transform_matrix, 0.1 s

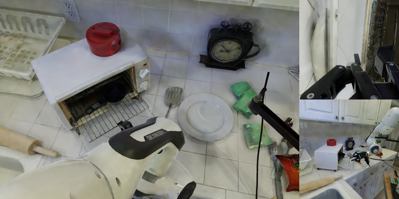R 534 -123 78, 86 26 -44, 42 15 90, 32. Camera 158 -102 792, 53 -17 -83, -33 -94 -2
matrix: -0.301 0.418 0.857 0.534 0.953 0.150 0.262 -0.123 -0.019 0.896 -0.444 0.078; gripper: 0.032

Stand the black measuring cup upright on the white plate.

matrix: -0.292 0.457 0.840 0.519 0.956 0.136 0.259 -0.122 0.004 0.879 -0.477 0.093; gripper: 0.040
